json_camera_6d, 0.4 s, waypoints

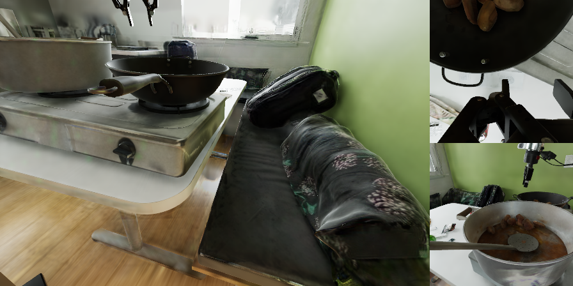R -231 -378 545, 0 76 65, -99 10 -12, 56. Camera 287, 5 -87 -50
{"arm": {"position": [-0.231, -0.378, 0.545], "rotation": [0.151, 0.646, -0.748, -0.989, 0.097, -0.115], "gripper": 0.056}}

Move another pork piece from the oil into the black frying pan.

{"arm": {"position": [-0.350, -0.429, 0.576], "rotation": [-0.110, 0.711, -0.695, -0.993, -0.048, 0.109], "gripper": 0.056}}
